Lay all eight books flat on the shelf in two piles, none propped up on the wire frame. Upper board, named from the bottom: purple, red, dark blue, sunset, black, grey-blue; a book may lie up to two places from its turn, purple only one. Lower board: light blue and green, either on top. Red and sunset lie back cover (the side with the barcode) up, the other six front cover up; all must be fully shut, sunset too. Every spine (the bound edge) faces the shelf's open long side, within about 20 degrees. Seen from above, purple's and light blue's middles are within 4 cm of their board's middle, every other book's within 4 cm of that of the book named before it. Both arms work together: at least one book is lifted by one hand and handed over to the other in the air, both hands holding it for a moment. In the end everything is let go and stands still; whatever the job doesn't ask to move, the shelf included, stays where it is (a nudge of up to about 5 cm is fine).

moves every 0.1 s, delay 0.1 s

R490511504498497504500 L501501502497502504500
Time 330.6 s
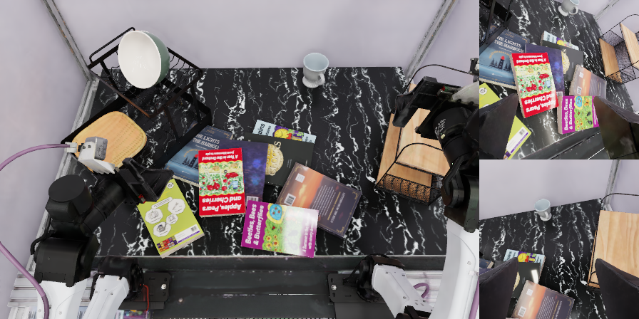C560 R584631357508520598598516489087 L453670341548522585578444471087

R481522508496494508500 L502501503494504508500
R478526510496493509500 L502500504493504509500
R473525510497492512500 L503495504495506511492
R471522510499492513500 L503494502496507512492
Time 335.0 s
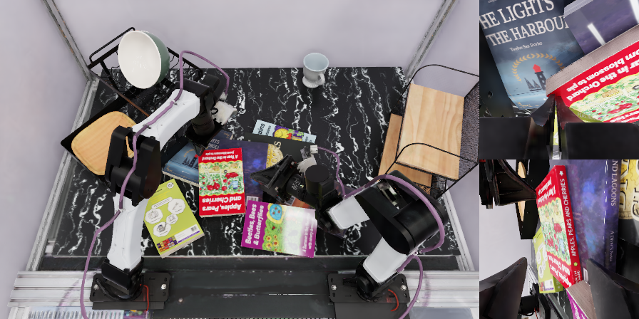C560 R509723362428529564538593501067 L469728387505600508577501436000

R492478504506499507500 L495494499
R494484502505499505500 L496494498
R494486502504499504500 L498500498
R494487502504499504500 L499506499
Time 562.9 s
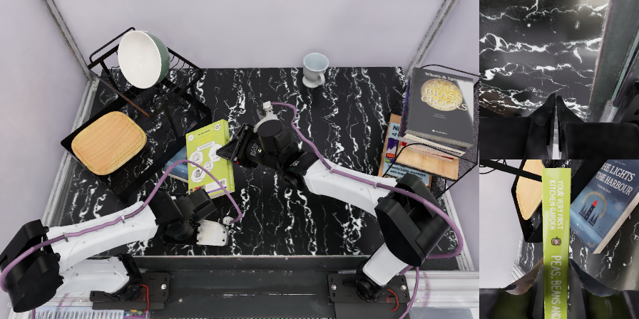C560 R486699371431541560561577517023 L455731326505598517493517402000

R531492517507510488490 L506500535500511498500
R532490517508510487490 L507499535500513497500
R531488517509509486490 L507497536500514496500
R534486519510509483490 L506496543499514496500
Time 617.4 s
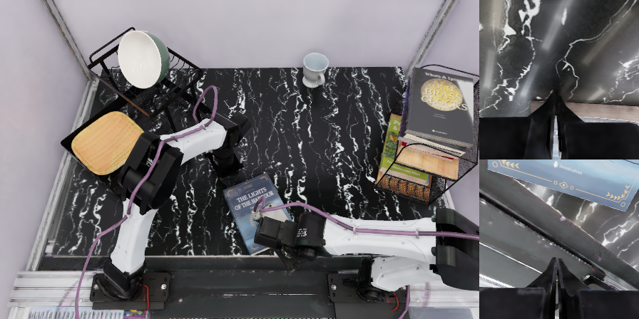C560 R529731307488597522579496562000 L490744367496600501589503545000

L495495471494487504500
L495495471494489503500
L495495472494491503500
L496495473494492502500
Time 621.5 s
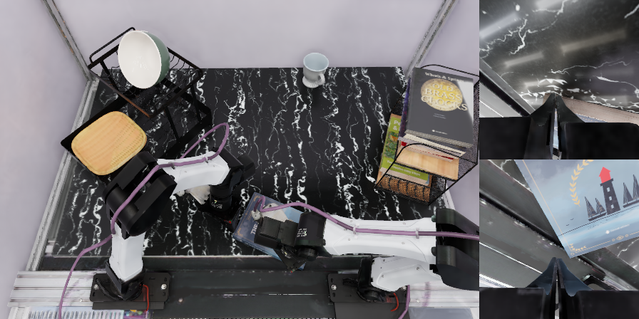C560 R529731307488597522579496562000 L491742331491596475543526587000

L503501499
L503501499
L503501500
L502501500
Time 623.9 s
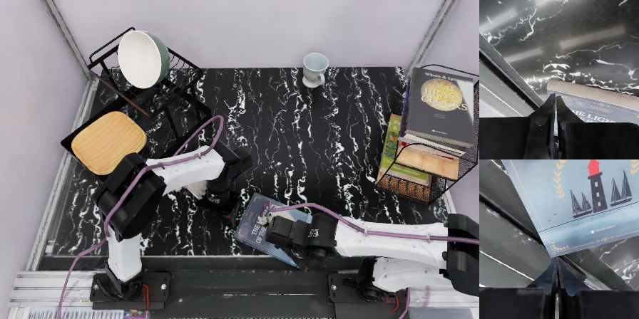C560 R537734308488597522570492571000 L490734332494597475543525587000

L490474508507513491514
L493482511509516487507
L496491512511518485509
L498498513512519484500
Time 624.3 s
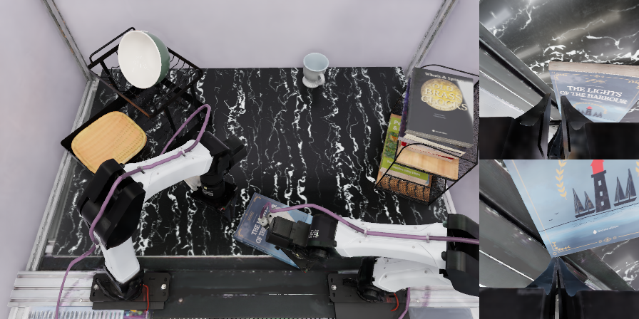C560 R537734308488597521570493571000 L489725335502598482553514584009

L501501514514520483509
L503500517515520482507
L504500518516521481511
L505499519517521481507
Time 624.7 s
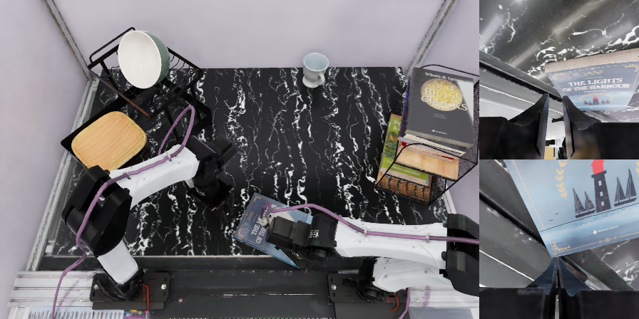C560 R537734308488597521570493571000 L488726336515598489567498574016

L506498517517521481512
L507498516517521480507
L507497515517521479513
L507496515517520479508
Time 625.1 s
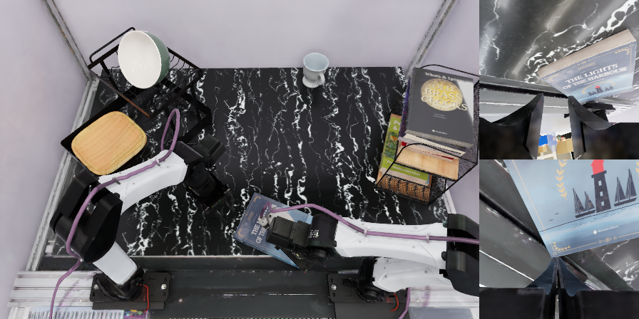C560 R537734308488597521570493571000 L488727338530595496577478560028

L508495514517520478515
L509494513517521477509
L510495512517521477516
L510495511517521477510
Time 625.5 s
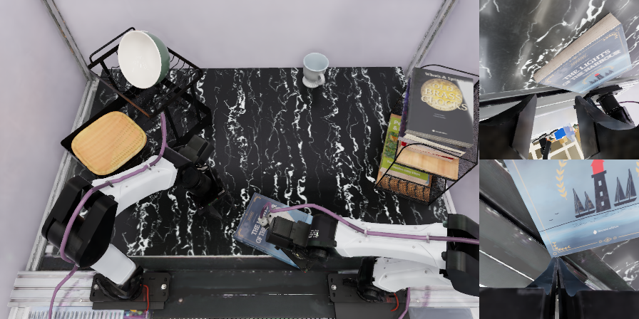C560 R537734308488597521570493571000 L489727340547588499580458544045

L510495511518520476517
L510495512518520476511
L510496514519519475511
L511496515519519475500
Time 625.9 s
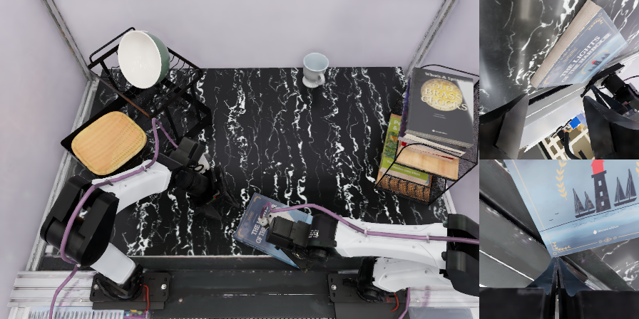C560 R537734308488597521570493571000 L490728341563577498575439526063

R501506500 L510500516519519475500
R501513500 L509502516518518475500
R500516500 L508502517518517475500
R498516500 L507501516519517474500
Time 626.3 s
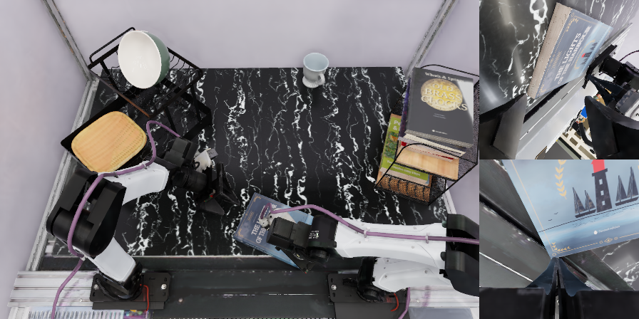C560 R537736308488597521570493571000 L492728344578563497563423507066

R496515500 L508500515519517474500
R496515500 L508501513520517474500
R497511500 L507499509516513480500
R497511500 L507498506513511484500
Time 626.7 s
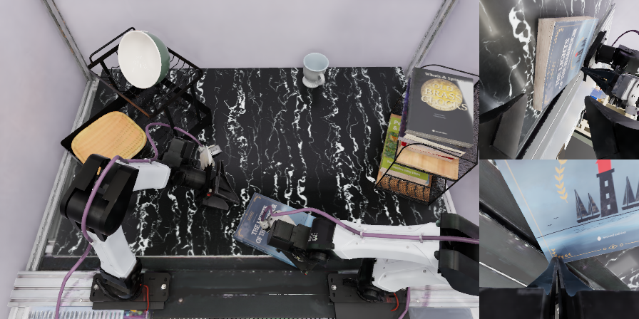C560 R538739308488597521570493571000 L493730347588547492546412491066

R497512499 L508497503511509488500
R497514499 L509500502509509489500
R497515499 L510502502508509491500
R497515499 L510502502508509491500
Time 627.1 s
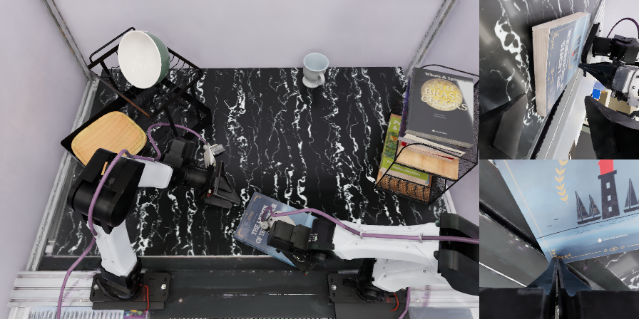C560 R537739307488597521569493572000 L495731347592539489537409483066

R497514500 L509499503508507492500
R498512500 L508496505508506493500
R498511501 L507494507507504494500
R498511501 L506495507506503495500
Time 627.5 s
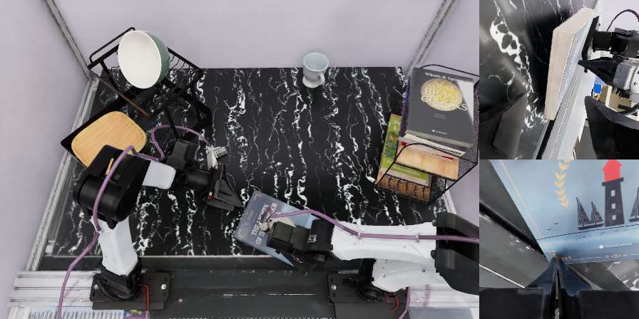C560 R537740307488597520569494572000 L496732346592536485533408480066

R498511501 L506496507506503495500
R498511501 L505496507506503495500
R498511501 L505497506505502496500
R498510501 L503497504503502498500
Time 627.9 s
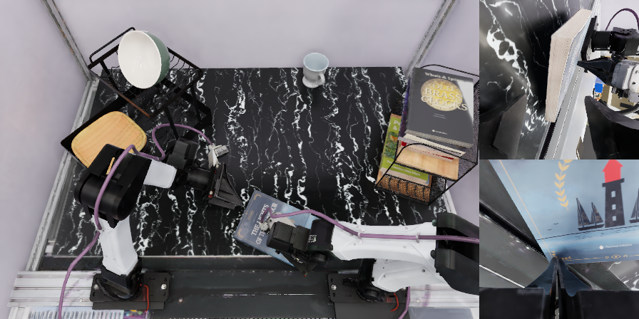C560 R537740307488597520569494572000 L497732347593534485530407477066

R498510501 L501498501
R498510501
R498510501 L499502498
R498510501 L499502497
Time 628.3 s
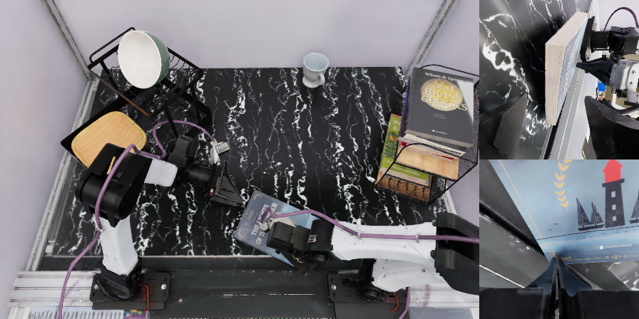C560 R537740307488597520569494572000 L498730349593532485527408472066

R498510501 L499502497
R498510501 L499502498
R498510501 L499502499
R498510501
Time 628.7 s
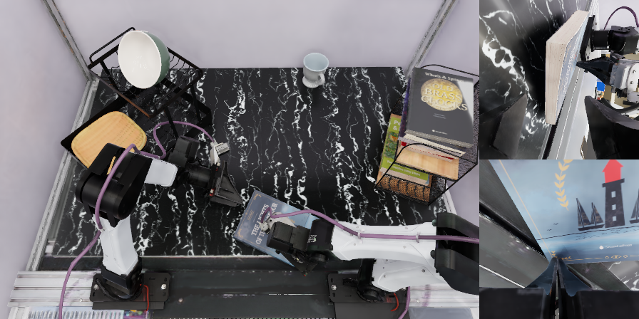C560 R537740307488597520569494572000 L497731348593532484528408474066

R498510501
R498510501
R498510501
R498510501 L505506496501501500500
R498510501 L509511492501503499500
R498510501 L515511489501505499500
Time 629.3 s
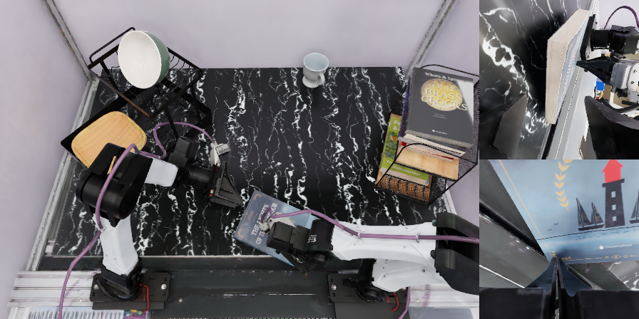C560 R537740307488597520569494572000 L498731347593533483528407474066

R498510501 L518508489500506500500
R498510501 L523502489500507500500
R498510501 L527497492501507499500
R498510501 L531495493501508499500
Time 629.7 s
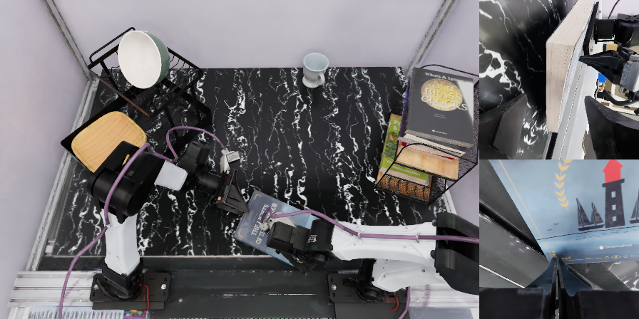C560 R537740307488597520569494572000 L502735343592533476526407473066

R498510501 L531496493501507499500
R498510501 L521497497501504500500
R498510501 L511498500
R501503499 L504498505500499500481
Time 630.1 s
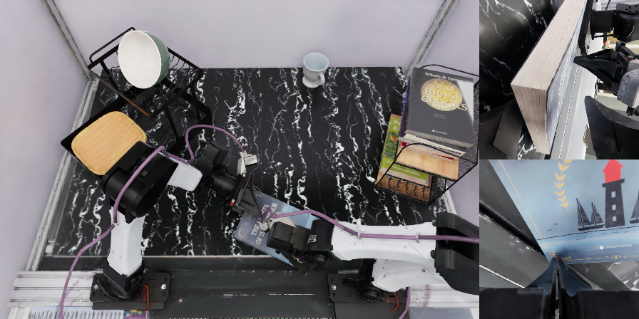C560 R537740307488597520569494572000 L511734338589532467522407470066

R504496497 L502498506500498500481
R514489491 L502498507500498500460
R523482486 L502497506500498500460
R524474493506499498500 L502496505500498500460
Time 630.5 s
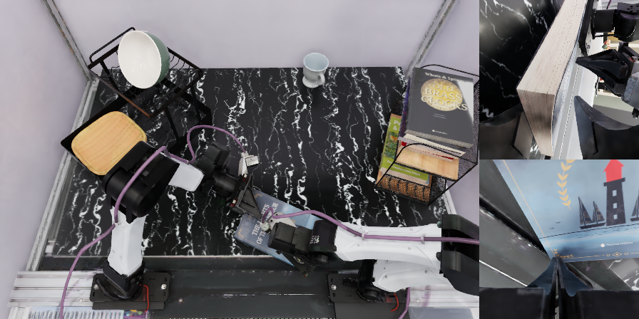C560 R538738306485597521569495572000 L512734338589532466522407470032

R521469504511497495500 L502497505501498500478
R511468518517496492514 L498494506503498501479
R497463529521494493508 L494487507504498501480
R491468529520494496507 L493486507504498501480
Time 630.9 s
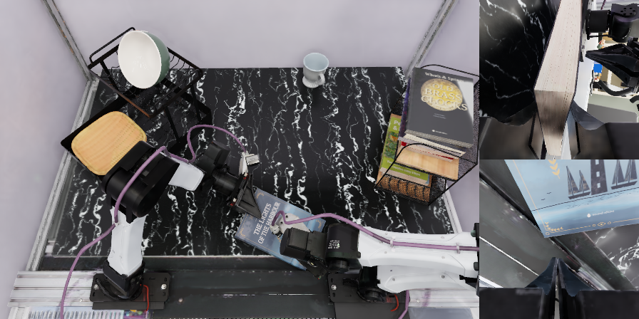C560 R543730306485595528567489574006 L512733338589530465522406473021

R489468532521493495500 L490480508504498500490
R489467533523493494505 L488476509505498500490
R488469530521494494506 L489479509505498500482
R486465531523493495511 L492483508505499500483
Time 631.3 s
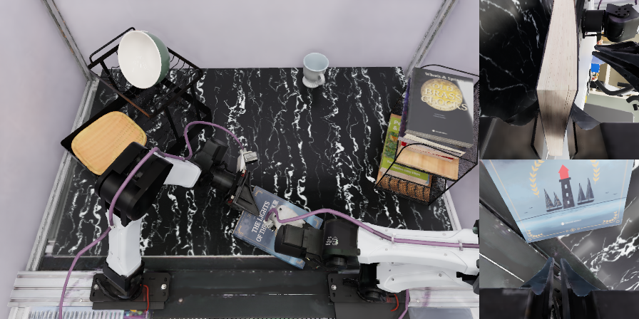C560 R540724312486591540562476574008 L511729339589531465523406474018

R488462532525493494507 L496486506505500499483
R491467527521494495505 L498488504505501498490
R492462527523494495507 L498489503505500497490
R496459527526493494507 L498489503505500497490
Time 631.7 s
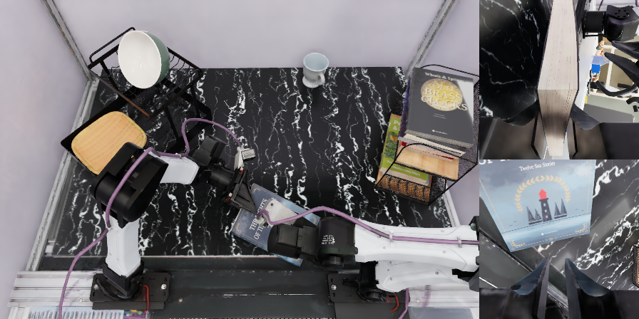C560 R537715319486582555556461573018 L509728340588533466525407474018

R499452527529492494513 L499475511504499497490
R501447527531492495509 L499461518502498497490
R507443527533493496516 L507449531499497497490
R511440527534493497511 L516443538496496496490
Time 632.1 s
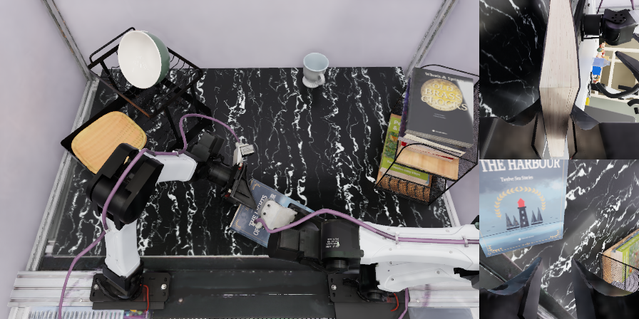C560 R537706325485569571547442567034 L509724344589534470526408472018

R515438527534494497520 L522440536491497496490
R516438528534496496513 L523442531485497497490
R512447524532496495514 L520451526481497500490
R508457520529496493506 L517461522479497501490
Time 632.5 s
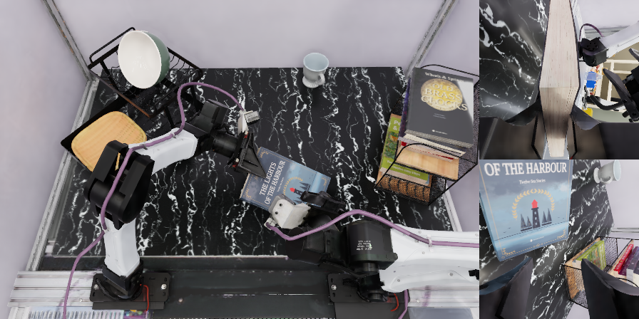C560 R541692331479550584542427554055 L515707357592532476524408469018

R504465515526497492500 L513468517479497502490
R501468509524496494500 L514470518480496503490
R499469504523495496500 L517468520482495503490
R499471501522495497500 L518468522484495503490
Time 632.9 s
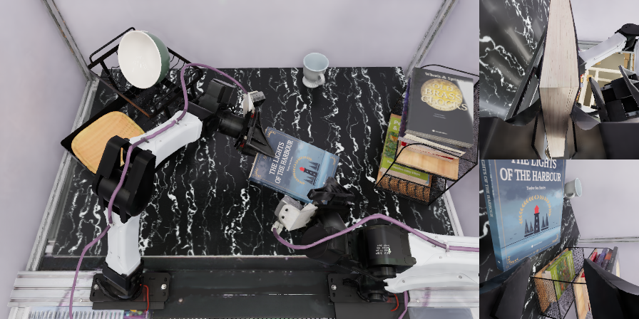C560 R543682335474529592533413537060 L521695366592531478527406482018

R501473499521496499500 L519467517484496502490
R502476497519497499500 L519468510483498502490
R503479496516497500500 L518471504482500501490
R503482496513499501500 L516476500484501500490
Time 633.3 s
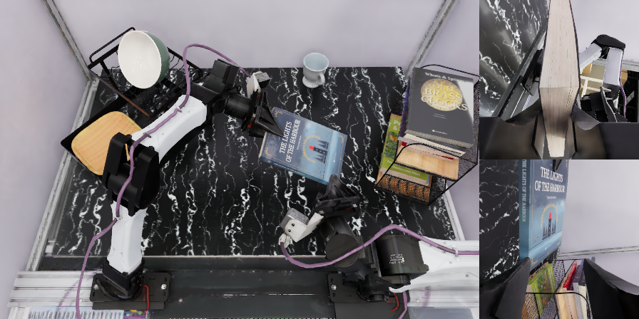C560 R544678335467513593529407523060 L525685374593532482531405491018

R502485500510500501500 L514480494485503500490
R500489503508500501500 L512483489486505499490
R500491504506500501500 L512484487487506498490
R498492504505500502500 L510485486488507497490
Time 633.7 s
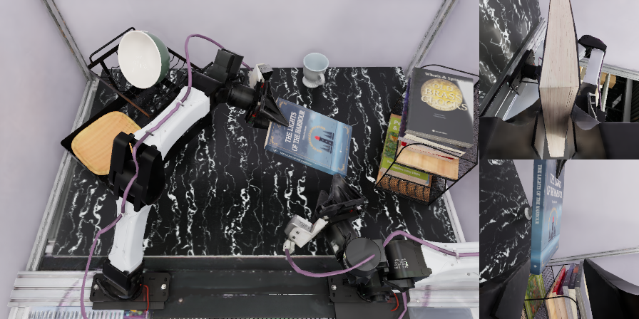C560 R545675334465504593527405514060 L528679376593532481532405499018

R496494504504499502500 L509485486489507497490
R495495503504498502500 L509484486489507496490
R495496503503497502500 L509483485490508495490
R495495503503497502500 L509483484490508495490
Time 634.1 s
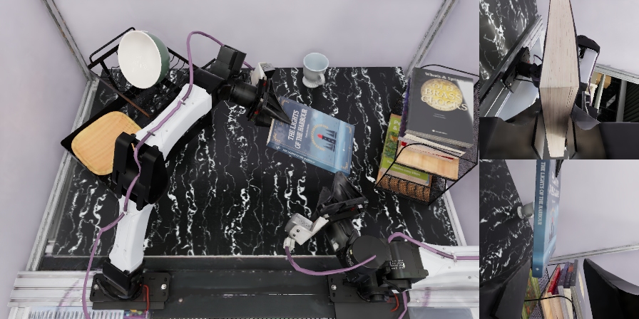C560 R546674336466500594527404510060 L529677376593532480534406503018

R494495502502497503500 L508484484491509494490
R494497501502497502500 L507487484491509494490
R494498500501497502500 L506489485492509494490
R495498500501498502500 L506490486492508495490
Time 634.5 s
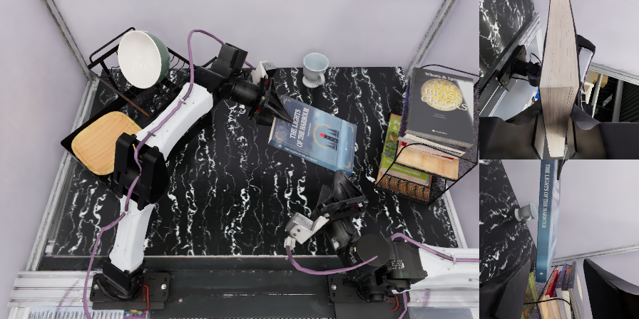C560 R546674336465498594527404508060 L529675375592532479534406505018

R495498500500498502500 L506490486493508494490
R496499500 L506490486494508494490
R496500500 L505490487495508494490
R497500500 L503491489496507495490
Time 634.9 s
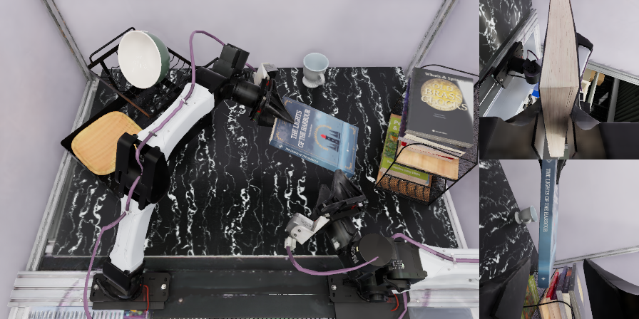C560 R545673336464497593528404508060 L530675374592531476533406508018

L501492494498505495490
L498493497499503496490
L498495499
L498498500
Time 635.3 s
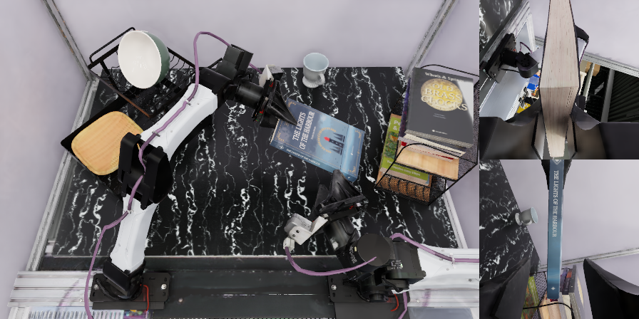C560 R545673336463498593528404508060 L531673372592526471530405509018

L498500501
L498502501
L499502500
L499502500
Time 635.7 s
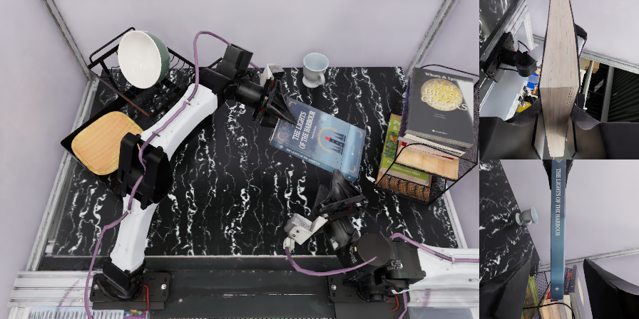C560 R545673336463498593528404509060 L531672372592525470528405509018

L499502499
L499502500
L499502499
hold
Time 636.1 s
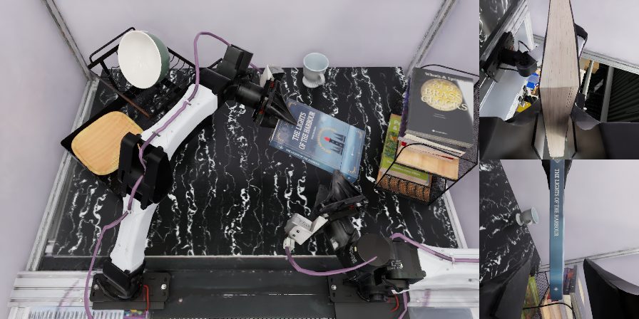C560 R545673336463498593528405509060 L531673372592525470529405509018

hold
L500498500
L500496500
L500496500
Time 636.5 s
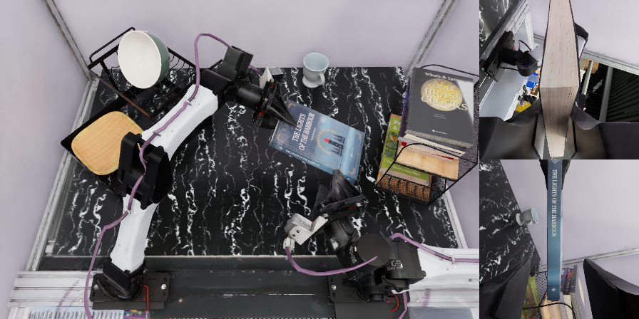C560 R545673336463498593528404509060 L531674372592525470529405510018

R498501508 L500497501
R495502515 L500498501
R491503522500501500500 L500497501
R484503522 L500497500
R480500521500495502500 L500498501
